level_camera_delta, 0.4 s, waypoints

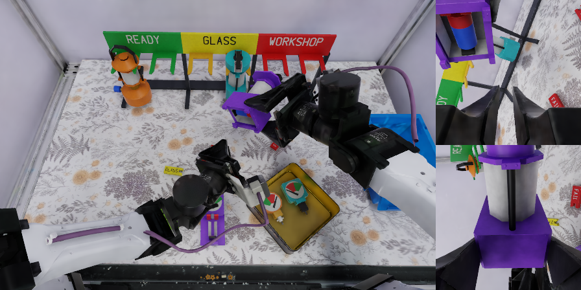R 88 463 348, -52 45 72, 43 87 -24, 68. L 22 528 297, 58 11 81, 34 87 -36, 18. Camera 708, 0 87 50, 100 -1 0

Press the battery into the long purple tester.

R500500500500500500460 L515453516516499488499
